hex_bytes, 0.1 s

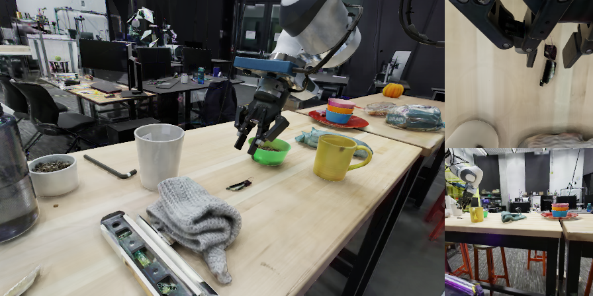R 70 207 499, -38 84 -39, 69 -2 -72, 35. Camera 295, 3 39 92, 100 -8 0

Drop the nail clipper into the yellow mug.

80080080080C80B7FE951
